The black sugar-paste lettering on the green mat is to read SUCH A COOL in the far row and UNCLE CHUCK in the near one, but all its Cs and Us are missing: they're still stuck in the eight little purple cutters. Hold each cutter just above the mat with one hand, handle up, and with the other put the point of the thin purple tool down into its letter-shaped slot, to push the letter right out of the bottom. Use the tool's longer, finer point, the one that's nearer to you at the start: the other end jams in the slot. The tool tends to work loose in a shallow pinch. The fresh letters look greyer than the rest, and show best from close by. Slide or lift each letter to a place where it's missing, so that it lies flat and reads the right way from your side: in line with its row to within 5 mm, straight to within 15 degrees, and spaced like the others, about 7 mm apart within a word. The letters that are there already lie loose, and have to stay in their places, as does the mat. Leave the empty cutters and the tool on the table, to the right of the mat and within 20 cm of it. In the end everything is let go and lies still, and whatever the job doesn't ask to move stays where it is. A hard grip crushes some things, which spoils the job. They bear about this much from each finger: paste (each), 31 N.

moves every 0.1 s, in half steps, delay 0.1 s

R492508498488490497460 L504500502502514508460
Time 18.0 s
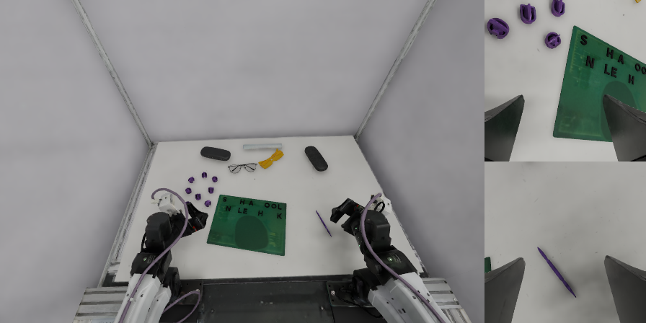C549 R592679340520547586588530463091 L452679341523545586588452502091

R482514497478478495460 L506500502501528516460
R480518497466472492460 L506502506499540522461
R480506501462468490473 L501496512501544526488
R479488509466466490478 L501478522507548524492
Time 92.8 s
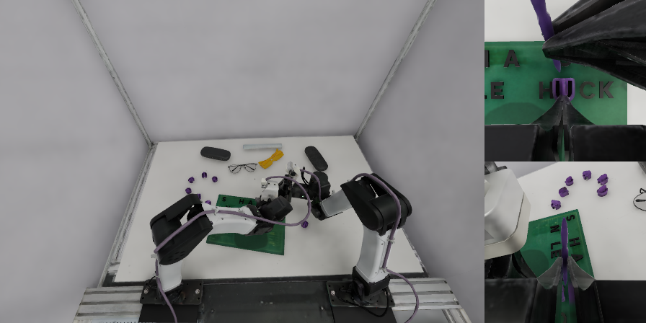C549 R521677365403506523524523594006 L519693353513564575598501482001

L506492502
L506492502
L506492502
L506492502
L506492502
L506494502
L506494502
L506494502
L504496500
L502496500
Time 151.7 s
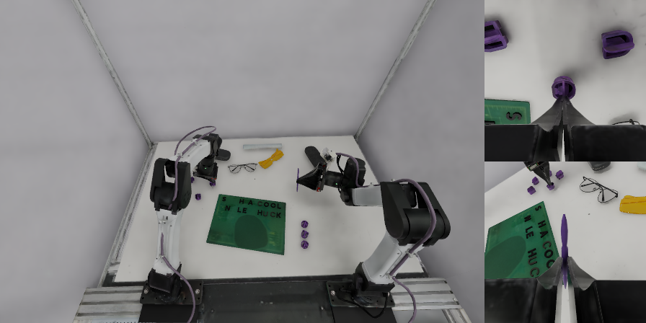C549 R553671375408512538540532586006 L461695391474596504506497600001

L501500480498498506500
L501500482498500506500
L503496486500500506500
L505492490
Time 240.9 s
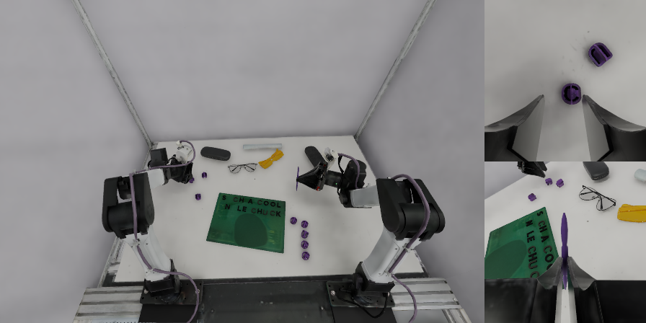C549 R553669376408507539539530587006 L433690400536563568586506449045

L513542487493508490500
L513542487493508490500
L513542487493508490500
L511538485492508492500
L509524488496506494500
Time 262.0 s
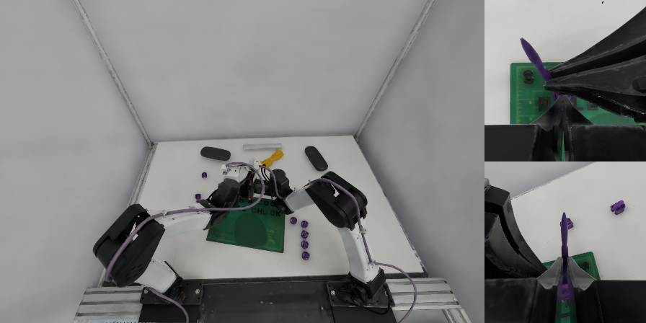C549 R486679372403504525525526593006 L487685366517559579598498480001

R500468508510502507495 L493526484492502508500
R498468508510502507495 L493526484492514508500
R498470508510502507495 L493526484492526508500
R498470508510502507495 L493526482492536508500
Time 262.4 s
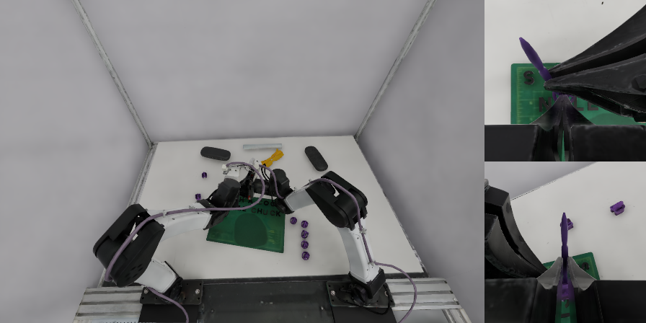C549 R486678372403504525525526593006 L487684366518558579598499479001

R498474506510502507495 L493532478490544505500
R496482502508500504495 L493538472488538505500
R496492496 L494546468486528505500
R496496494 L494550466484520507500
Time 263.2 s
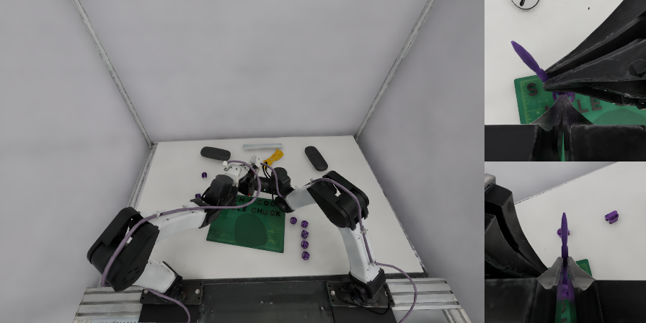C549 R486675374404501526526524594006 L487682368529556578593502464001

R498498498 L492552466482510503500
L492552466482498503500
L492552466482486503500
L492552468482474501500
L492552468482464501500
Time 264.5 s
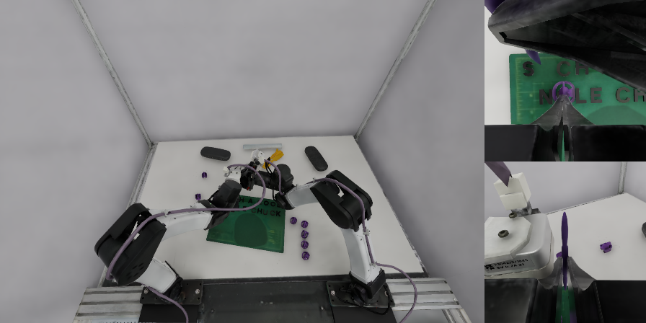C549 R485663375404488525524513596006 L487687364516563576598501479001

R505588490473500481495 L498504502
R505584490473500483495 L498502502
R504578492475500483495 L500498506
R504566494479500485495 L501490510506498496500
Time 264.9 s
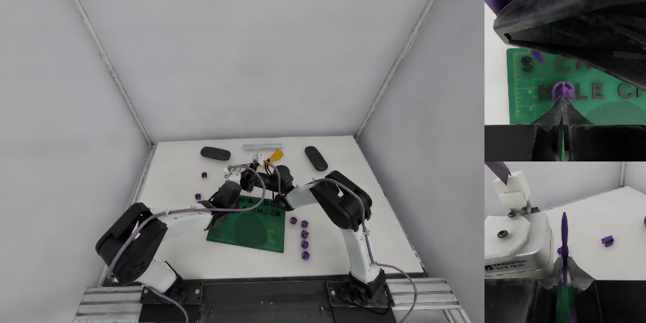C549 R485667374404491526524516596006 L486690362516565574598501478001

R504552498485500489495 L503484512508498494500
R504530500490500493495 L503484512508498494500
R502512500 L503484512508498494500
L503484512506498496500
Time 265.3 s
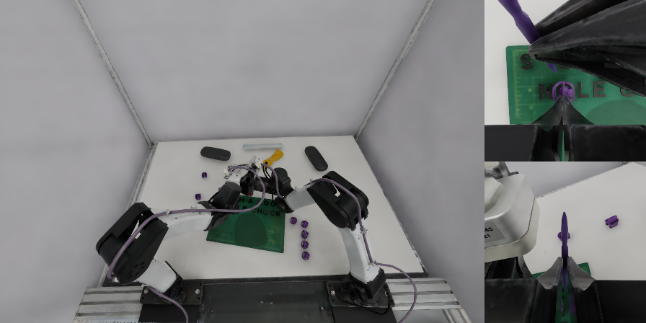C549 R486674373404499526525522594006 L486690362516565574598501478001

R502494502 L503484510506498496500
R502492502 L500488508
R500492500 L500490508
R498492498 L498490506
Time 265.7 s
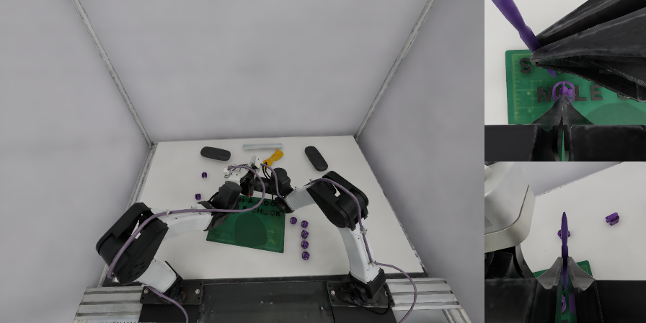C549 R486675373404500526526523594006 L487689363517564575598500478001

R498492498 L498492504
R500492500 L498494502
R500492500 L498494502
R500492500 L498496502
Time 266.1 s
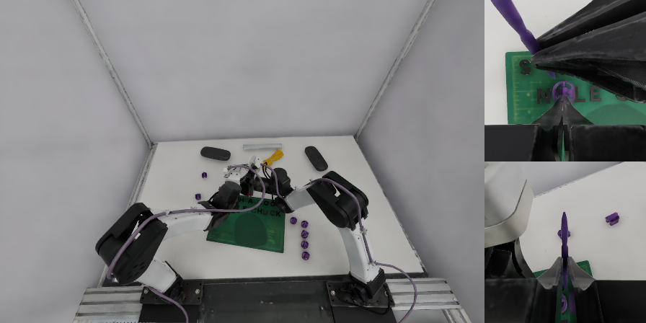C549 R486675373404500526526523594006 L487689363517563576598500478001

R500492500
R500492500
R501484514502498502495
R503476526502496502495
R533474528 L498486500498498502500
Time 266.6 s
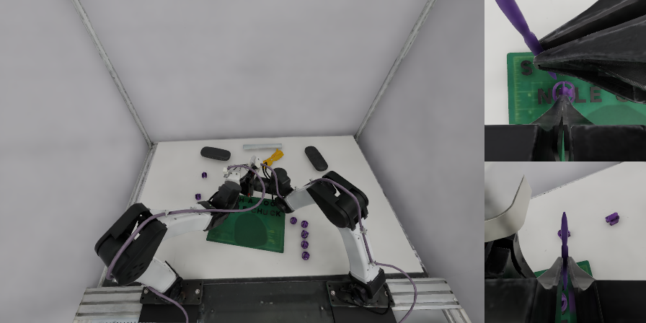C549 R486675373403500526525523594006 L487688363517562576598500479001

R561472529 L494474500498496502500
R585478519498502500495 L513472491498498502500
R596478503 L537472486500502500500
R589470491500500500495 L551480481498506500500
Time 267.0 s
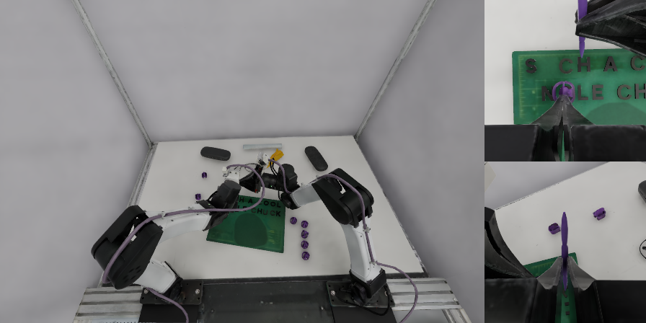C549 R495675378404501528527525593006 L486686363516563576598501479001

R585464490504498502495 L572492466496510500500
R587468493504500502495 L578498462496512500500
R585474492502500502495 L582504462496510500500
R587478491500500500495 L584512460494512502500
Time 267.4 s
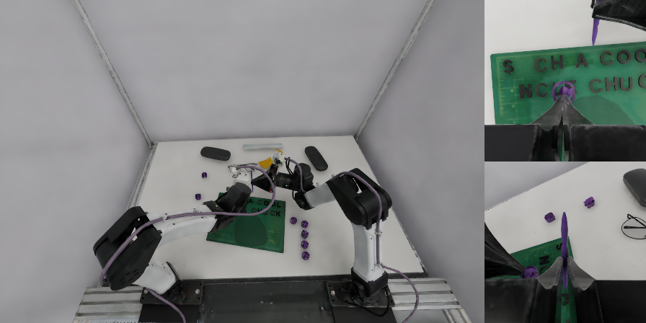C549 R509674377405502531530527592006 L496683358522561576596500472001

R587476491 L584514460494510504500
R585476488502498500495 L580512462494510504500
R587478491500500500495 L582510460494510504500
R587482489 L582510458494510504500
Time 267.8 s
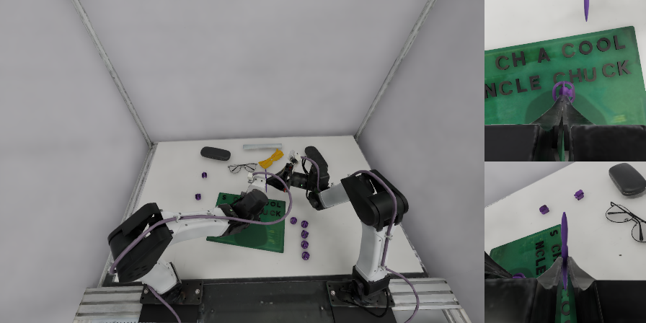C549 R523673377406503533533528590006 L509683353528562573594500465001

R583484488498498500495 L580512460494510504500
R585486488498500500495 L580514458494512504500
R587486491498502500495 L578514456496512506500
R585488490496502498495 L578514458496510506500
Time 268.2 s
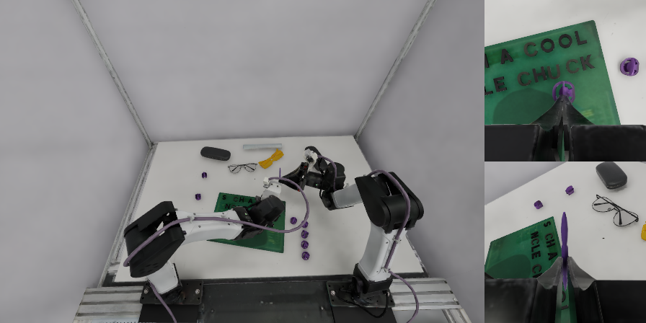C549 R537671377407503537536529589006 L522683347533563570591500458001

R576488494498502498495 L582512456496512504500
R564490493496502498495 L584512458496512504500
R554494493498502500495 L582512458496510504500
R534498492 L582516460498510500500
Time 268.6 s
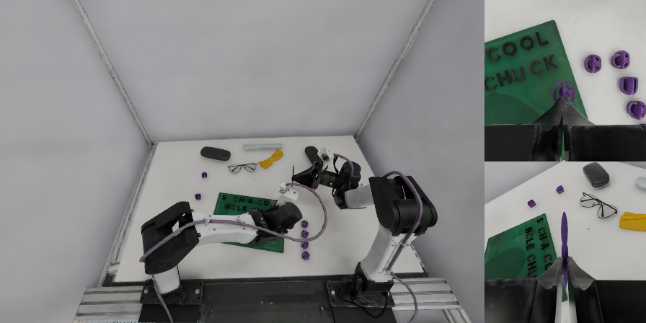C549 R549669378409503541540529587006 L534683341538563568587500451001

R518500493 L576518464498510500500
R506498492 L560522471498506500500
R502496492 L539530484
R502496494 L522538491
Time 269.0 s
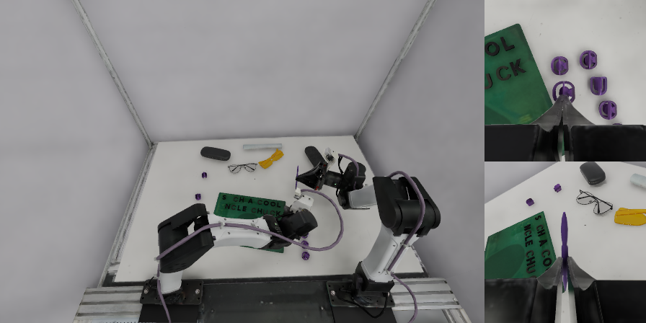C549 R553670378409504541540530586006 L544684336542563565584500446001

R502496496 L510542495
R504496496 L508542494
R504498498 L504544492498500502500
L497548490498500506500
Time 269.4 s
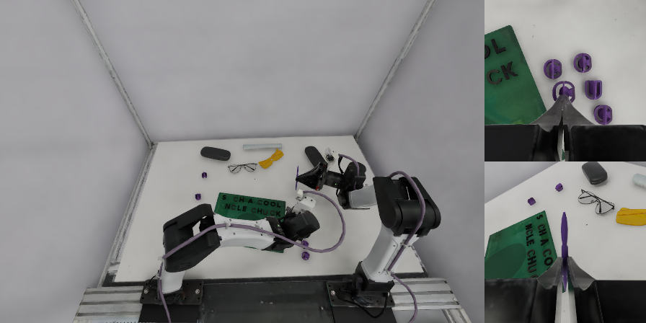C549 R553669377409504540540530587006 L546686337544562565584498446001

L493554490496500508500
L491556489496500508500
L489556489496500508500
L491554489496500508500
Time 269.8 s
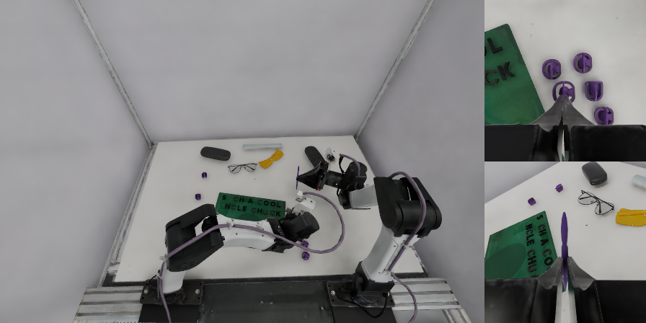C549 R553669377409503540539529587006 L547688337543562565584499446001

L491546489496500508500
L493540490496500506500
L493536490496500506500
L493536490496500506500
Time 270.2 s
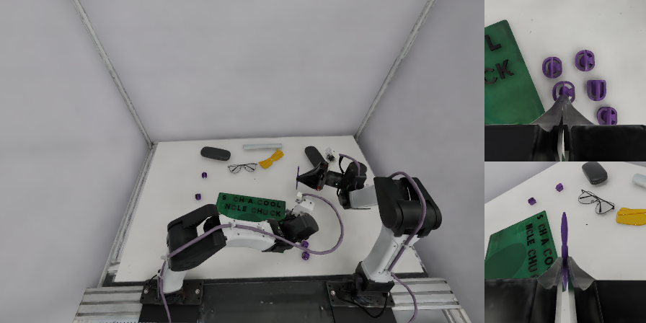C549 R553669377409504540539530587006 L546690337543562565584499446001

L493536490496500506500
L493536490496500506500
L493534490496500506500
L494524492
L500508494
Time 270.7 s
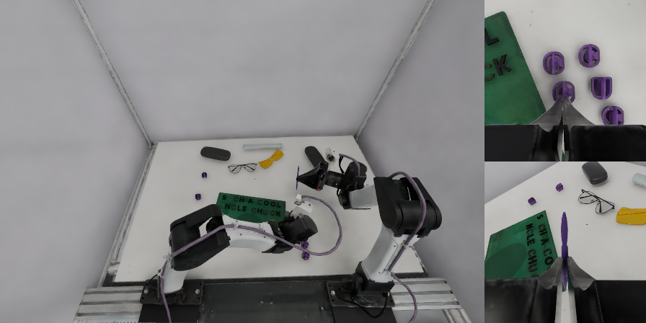C549 R553669377409504540539530587006 L545694336541564565584501446001

L504498494
L504496496
L504496498
L502496500
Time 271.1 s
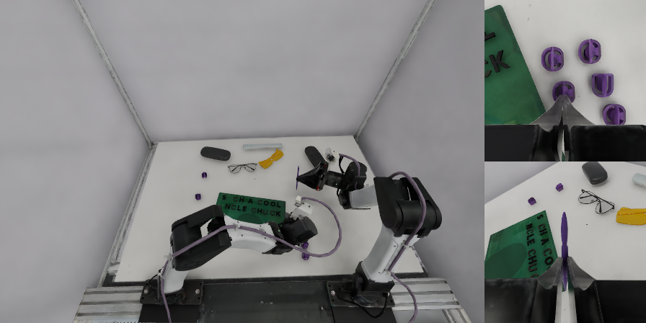C549 R553669377409504540539530587006 L545695335541565564584501446001

L502496500
L502496500
L502496500
L502496500
L502496500
L502496500
L502496500
L502496500
L502496500
L502496500
L502496500
hold
L502496500500500500532
L502496500502500500532
L502496502502500500527
L502496502
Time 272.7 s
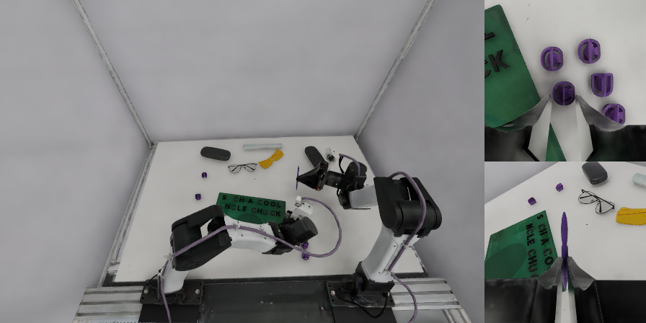C549 R553669377409504540539530587006 L545695335541565564584501446030

L502496502
L502496502
hold
L498486500500500502516
L494476500500500504516
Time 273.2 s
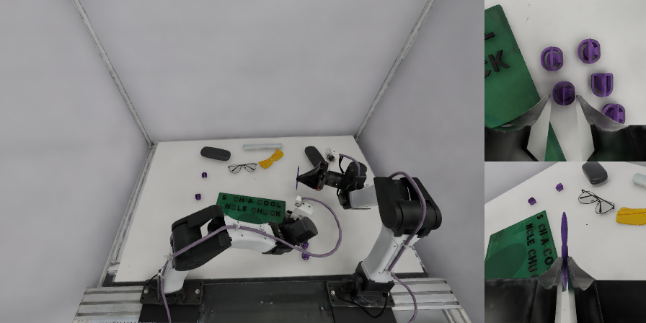C549 R553669377409504540539530587006 L545695335541565564584501446032

L498456500500498500512
L504438504502498496500
L479436515502492494500
L450446527502486494500
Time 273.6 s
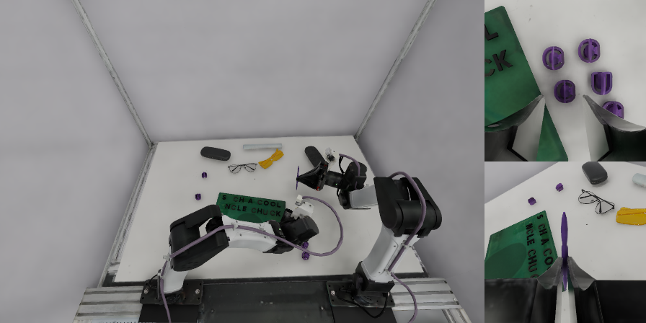C549 R553669377409504540539530587006 L545692335540566564584501446045

L444466527502486498500
L418490534500482502500
L400512541500478506500
L382522544498476508500
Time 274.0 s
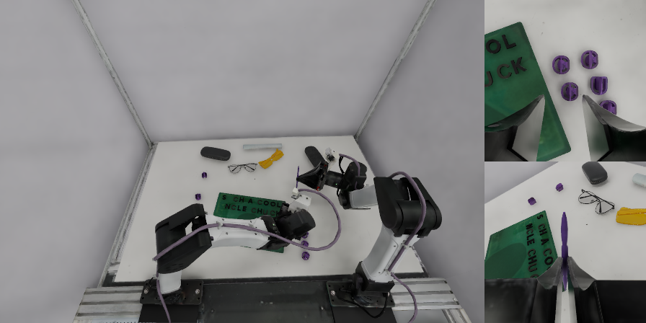C549 R553669377409504540539530587006 L541684337542563566585498448045

L410512537500480504500
L418500538502480500500
L418498538502480500500
L400506541502476502500
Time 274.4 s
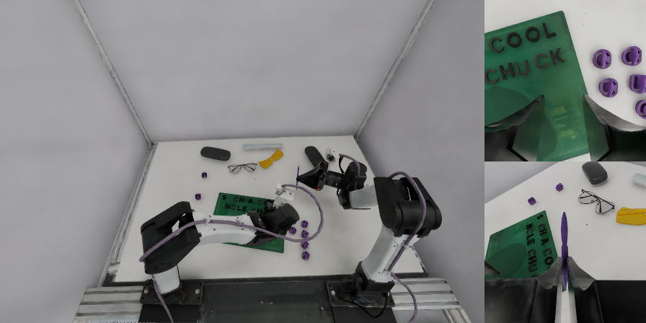C549 R553669377409504540539530587006 L529686342535564568589500455045

L416504538502480502500
L416504536502480500500
L416506534502482500500
L398510539502478502500
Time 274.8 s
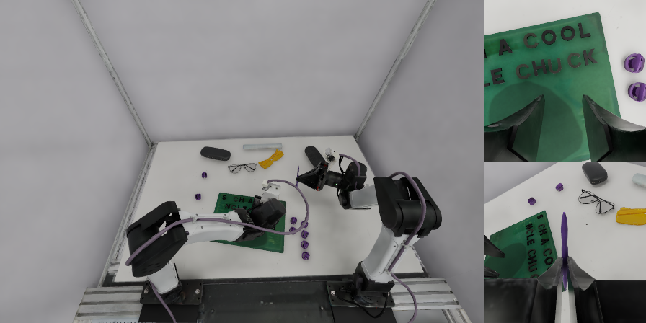C549 R553669377409504540539530587006 L518686346529564571593500463045

L418506534502482502500
L420504532502484502500
L420506530500486502500
L402512533500484504500
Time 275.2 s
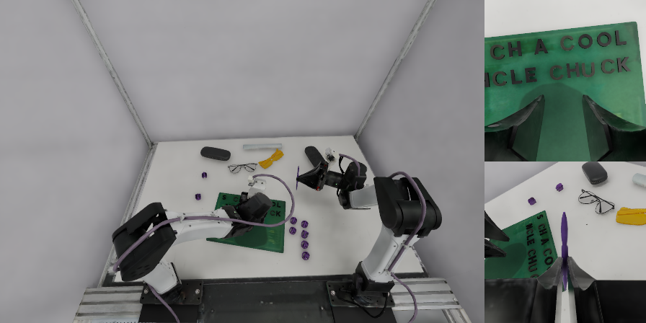C549 R553669377409504540539530587006 L507685351522564574596500471045

L420512528500486502500
L425512524500488502500
L427512522498490502500
L410514527498488502500
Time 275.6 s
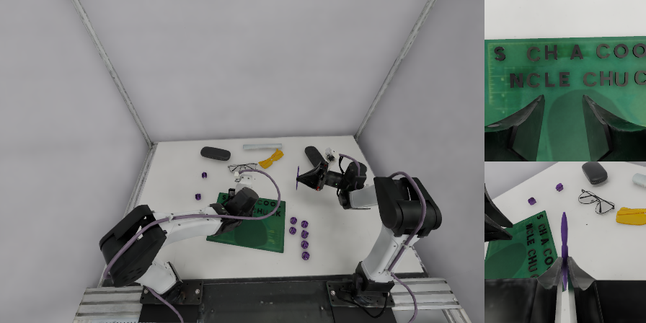C549 R553669377409504540539530587006 L496685356516563576598500480045

L423512524498488502500
L427512522498490500500
L429512520498490500500
L413516525498488500500
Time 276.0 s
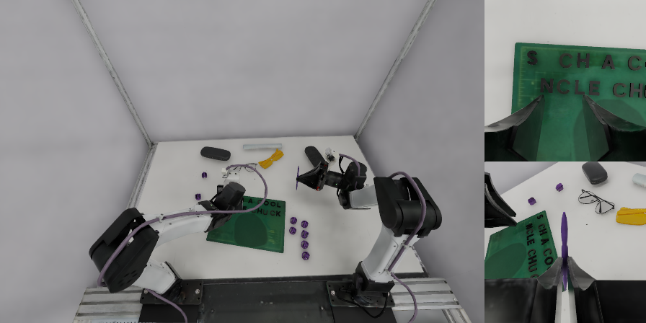C549 R553669377409504540539530587006 L485685361510563577599500487045

L427514520498490502500
L429512518498492502500
L431512518498492500500
L415514524498488500500
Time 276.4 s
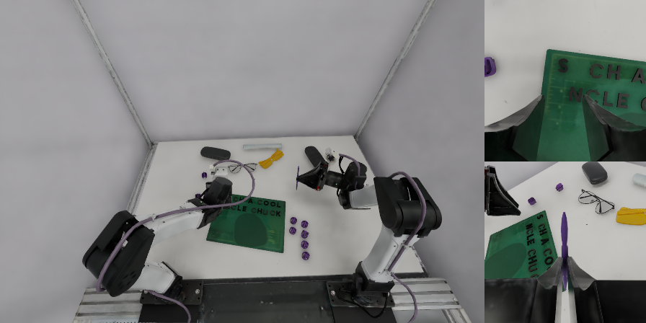C549 R553669377409504540539530587006 L474685365504563578600500495045

L427514518498488500500
L431512518498490500500
L431512518500490500500
L417512526500486500500
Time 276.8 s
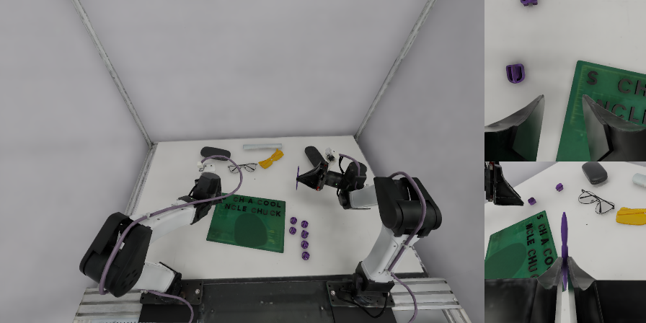C549 R553669377409504540539530587006 L464685369497563578600500503045

L427512520500488500500
L435516521500490500500
L445520521502492498500
L447522521502490498500
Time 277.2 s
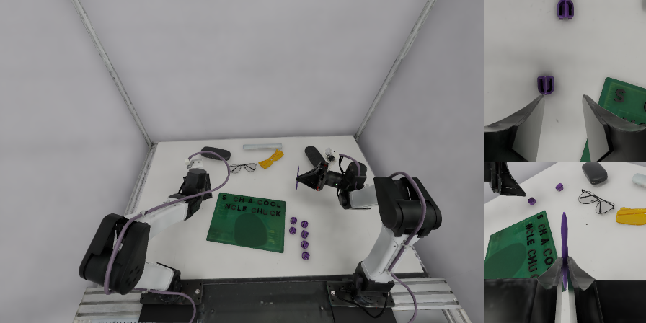C549 R553669377409504540539530587006 L453684374491562578599500512045

L459538512500492500500
L480548501
L492554494496502500500
L493550490494502500500
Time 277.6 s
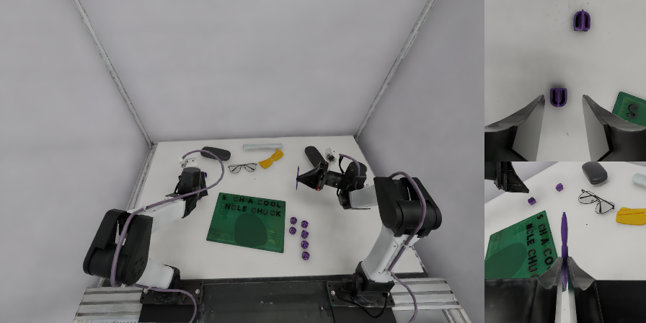C549 R553669377409504540539530587006 L448686377487560579599499517045

L495544490494502500500
L495538490
L493540488494502502500
L491546483492502502500
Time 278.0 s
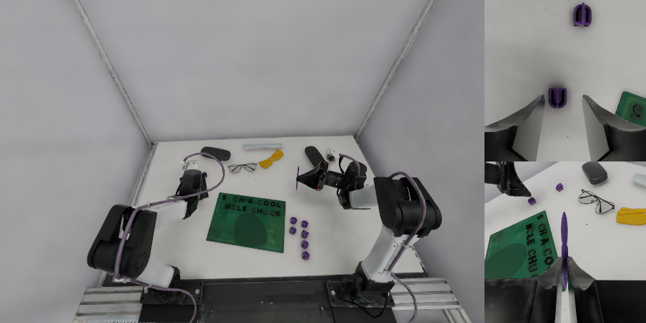C549 R553669377409504540539530587006 L448689377488561579599499516045

L491544483490502501500
L491542481492502502500
L491536483492502500500
L491532483494500500500
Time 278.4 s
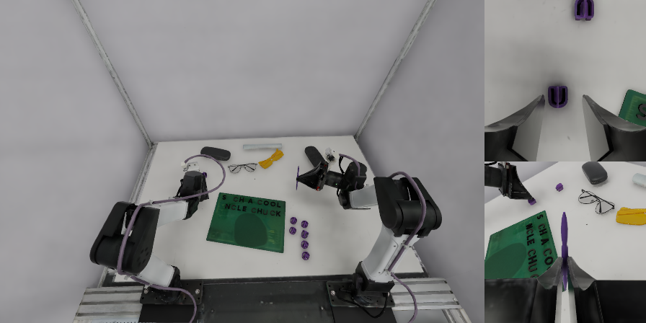C549 R553669377409504540539530587006 L448692376488562578599500516045

L491528485494500500500
L491528485494500500500
L491528485494500500500
L491530485494500500500
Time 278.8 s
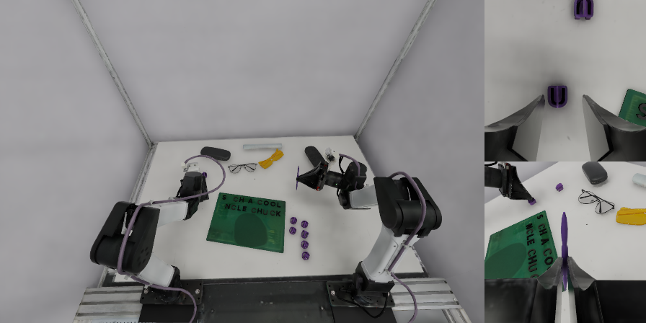C549 R553669377409504540539530587006 L448692376488562578599500515045

L491526487494500502500
L494514492
L498502500
L500496502
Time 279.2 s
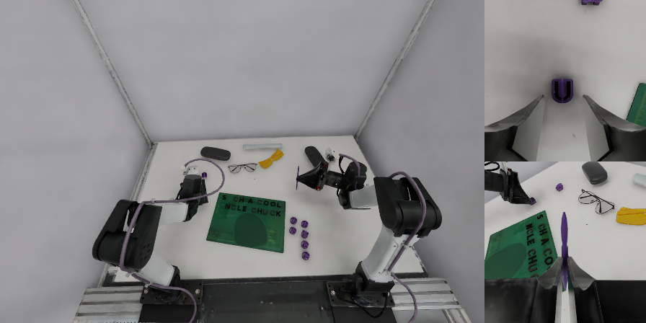C549 R553669377409504540539530587006 L447696374488564576599501516045

hold
hold
hold
R505526490491500483495
R509552480484500469495
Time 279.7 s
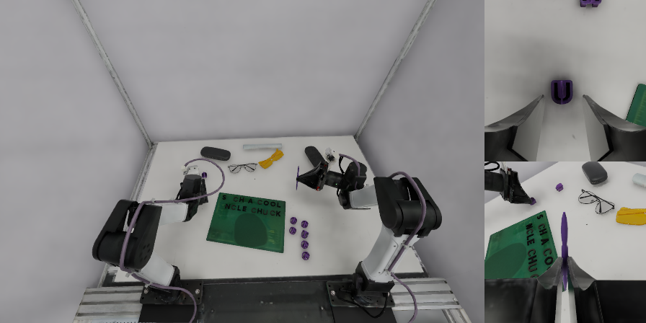C549 R553670377409504540540530587006 L447696374488564576599501515045

R513548475482500457495
R515532475489498451495
R519522481493498450495
R517522479493496448495
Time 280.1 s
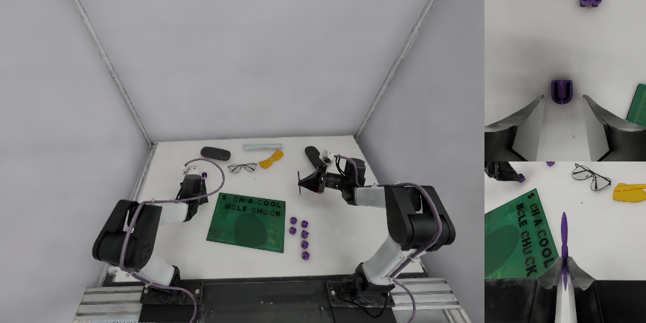C549 R555674375411522541546526585006 L447696374488564576599501515045

R517528475489496447495
R517528473489498445495
R519524473491498445495
R521518475493498446495
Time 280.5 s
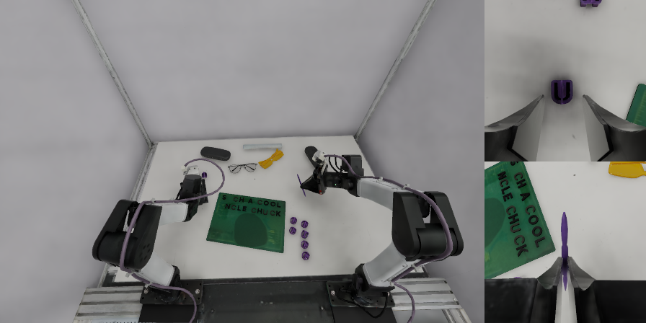C549 R557677372419544539550517585006 L447696374488564576599501515045

R521510479493498448495
R523508481495498448495
R521506479493498450495
R521504475493496450495
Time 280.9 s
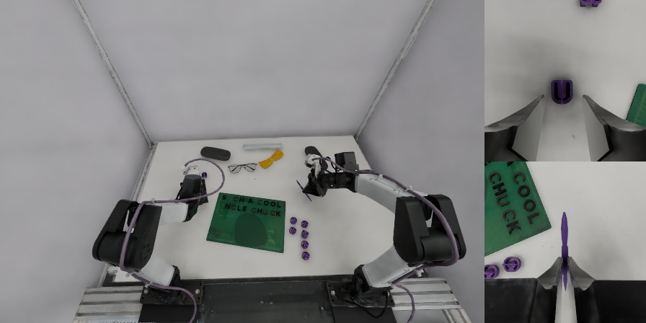C549 R560681369432564536551507585006 L447696374488564576599501515045

R521502477488498453495
R523500481486498457495
R523500481484500459495
R523504483482500461495
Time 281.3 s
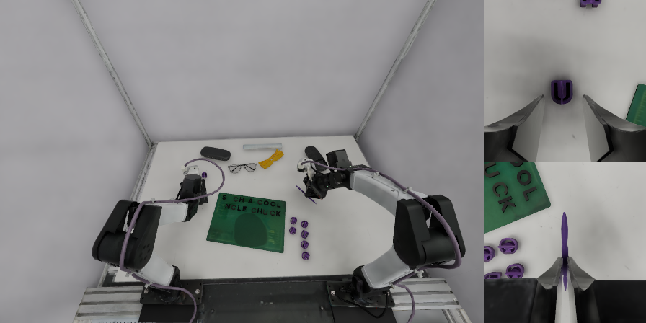C549 R562683366446579531550500586006 L447696374488563576599500515045

R521512479478500461495
R521518477474500461495
R523520475474502461495
R523516475474502461495
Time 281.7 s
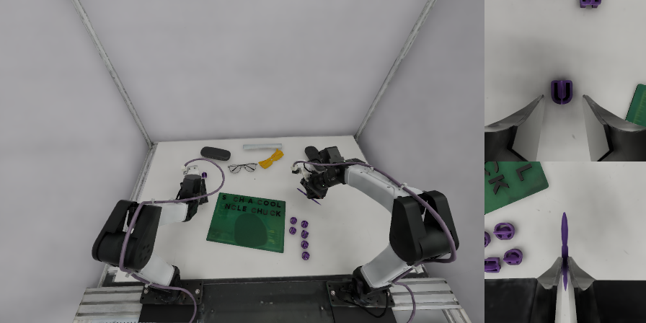C549 R564684364461589524550498587006 L447696374488563576599500515045

R523514473476502461495
R523512475476502461495
R519512479478502463495
R515512483478504465495
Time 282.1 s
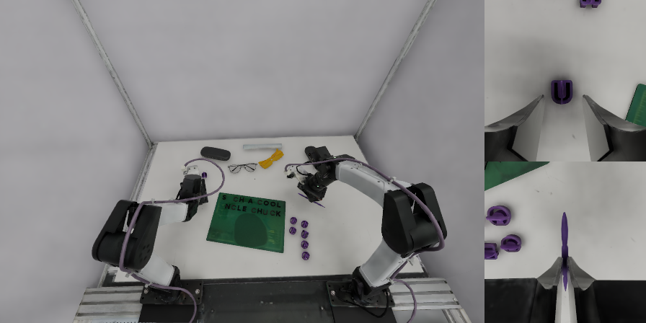C549 R566687361477596515548498588006 L447696374488563576599500515045

R508518492484504471495
R504522500489504477495
R504532498493504484495
R502536500495506490495
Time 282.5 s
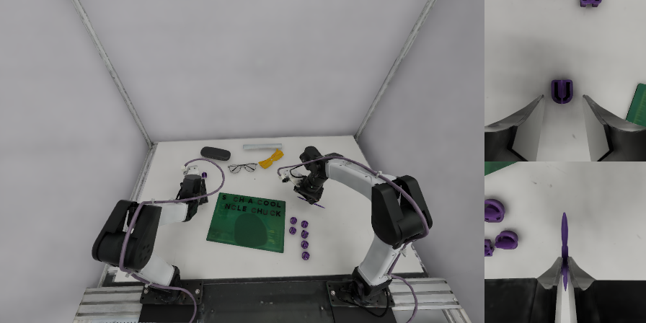C549 R566690360489599509546497589006 L447696374488564576599501515045

R502538498496506494495
R502538494494506496495
R505538486492504496495
R503534486492504496495
